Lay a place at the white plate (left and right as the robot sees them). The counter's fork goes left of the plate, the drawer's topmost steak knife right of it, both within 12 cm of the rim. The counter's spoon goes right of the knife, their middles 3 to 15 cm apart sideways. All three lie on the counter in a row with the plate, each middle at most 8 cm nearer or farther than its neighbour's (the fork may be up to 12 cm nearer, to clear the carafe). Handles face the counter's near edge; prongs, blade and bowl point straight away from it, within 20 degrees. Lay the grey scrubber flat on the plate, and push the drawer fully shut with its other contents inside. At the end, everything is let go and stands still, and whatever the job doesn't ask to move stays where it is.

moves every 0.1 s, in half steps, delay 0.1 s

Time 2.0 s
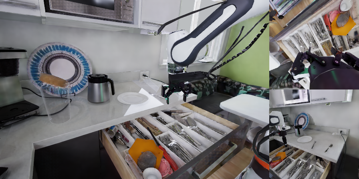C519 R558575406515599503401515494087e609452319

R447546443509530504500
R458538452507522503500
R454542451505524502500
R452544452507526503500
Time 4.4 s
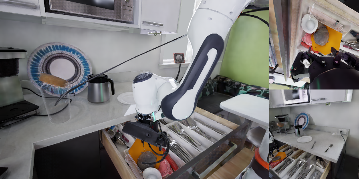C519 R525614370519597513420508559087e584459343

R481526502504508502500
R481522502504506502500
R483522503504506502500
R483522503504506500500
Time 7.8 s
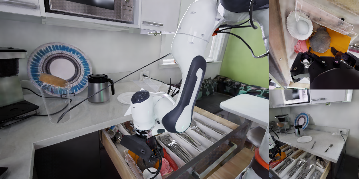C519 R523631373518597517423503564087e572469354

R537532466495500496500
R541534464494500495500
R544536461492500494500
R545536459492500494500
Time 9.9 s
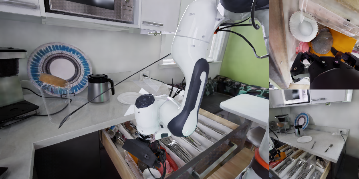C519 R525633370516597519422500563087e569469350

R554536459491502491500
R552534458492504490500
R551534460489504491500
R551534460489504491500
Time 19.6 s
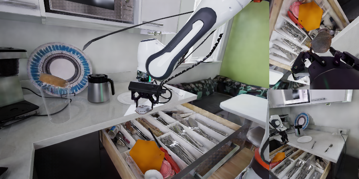C519 R516584410503599516403499526079e592455337

R489498587494480495490
R486502588493480497490
R484502598491478496490
R489504583494482495490
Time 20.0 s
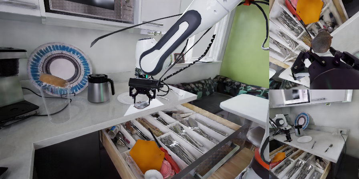C519 R513583423502599514401500515079e586458342

R486504588494482495490
R485506590493480497490
R481504599491478496490
R486504584493482497490
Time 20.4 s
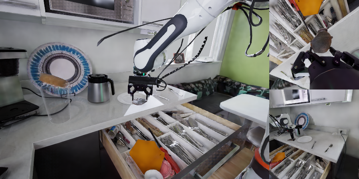C519 R511583433502599512400501507079e581462347

R484504587493480497490
R480504588490480498490
R478504597490476498490
R482504584492482499490
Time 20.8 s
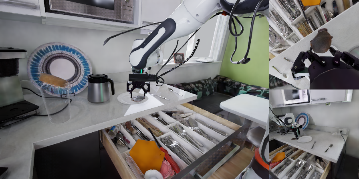C519 R508583444501599510400502497079e576467354

R482504588492482499490
R479506589492480499490
R477504599490476498490
R481504586492482499490
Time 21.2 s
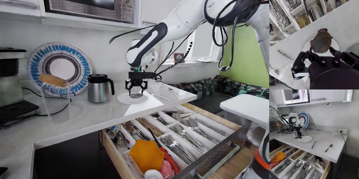C519 R505583455501600508401502488079e571473361

R481512590492480499490
R479520594491478500490
R476522597491476500490
R481520586491480500490
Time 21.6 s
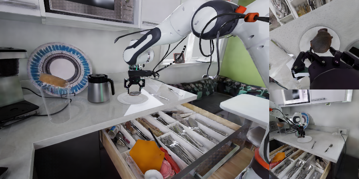C519 R502584466501600505402502478079e568482369

R487534567493482501490
R491542549493484501490
R493544534493484501490
R497540527494486499490
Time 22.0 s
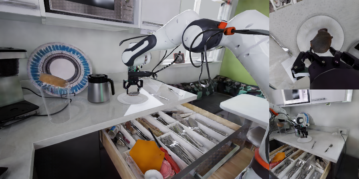C519 R500590475501600503405502469079e566493377

R500532524496488500490
R501524522496492500490
R503518521496492500490
R506516520496494500490
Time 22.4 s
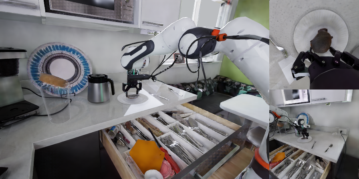C519 R499595476501600502406502465079e564497379

R507516519497494501490
R507516519497494501490
R508512517497494501490
R509506515
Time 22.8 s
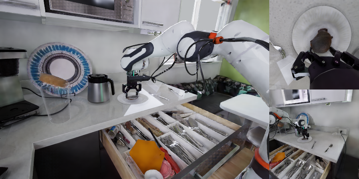C519 R499597477501600501407501462079e564500380

R509504515
R509504513
R510504511
R510504511
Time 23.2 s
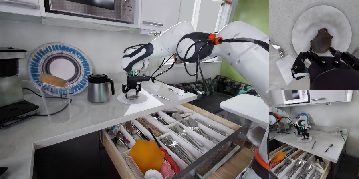C519 R498597477501600501408501461079e564501381

R510504511
R509504509
R505504504
hold
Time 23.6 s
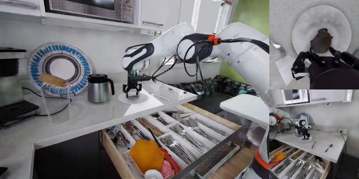C519 R499597479500600500408500461079e565502382

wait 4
R501498498
R501496498
R501496498
R501496498
R501496498500500500514
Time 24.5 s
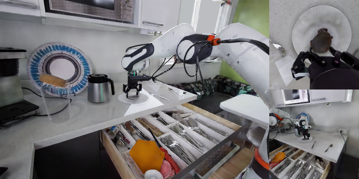C519 R499597479500600500408500461079e565502382

R501496498500500500508
R501496498500500500508
R501496498
R501494498
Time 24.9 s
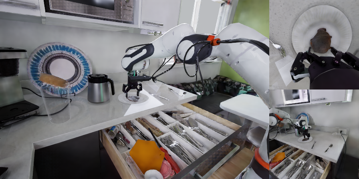C519 R500598479500600500408500461087e565502382

R501492498
R501492498
R501492498
R501494498
R501494498
R501494498
R505460498500492500500
R512428499498482499500
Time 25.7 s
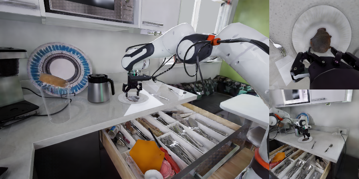C519 R499597479500600500408500461087e565501382

R539424502498476499460
R567432508498474499460
R583454511501474498460
R600482508499474497465
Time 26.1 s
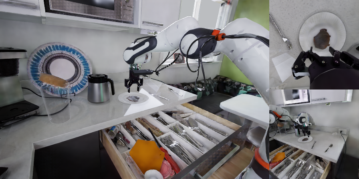C519 R505585481500600500413500450065e569496381

R604500503499476497474
R600508502501476498484
R599510505502476501493
R599510505502476501500
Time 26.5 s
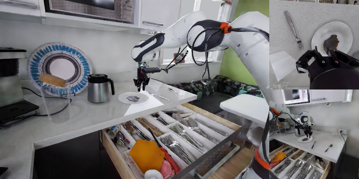C519 R520585483501600498420500441039e575490381

R597508505504476502500
R598506507504476500500
R596504506504476500500
R590504506504478500500
